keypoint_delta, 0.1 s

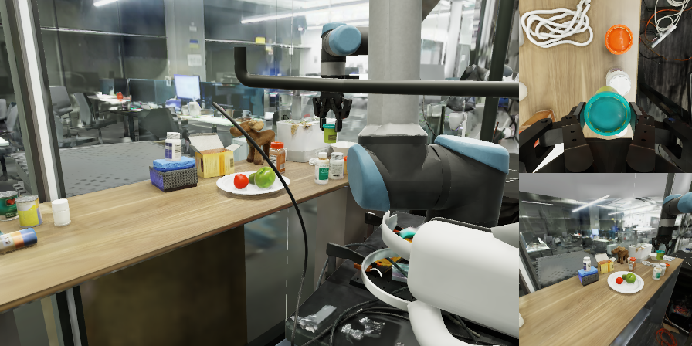R 225 173 1165, 1 100 0, 68 -1 -73, 48. Camera 343, 0 27 96, 100 0 0

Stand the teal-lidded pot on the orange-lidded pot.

R569523540527500471472500529
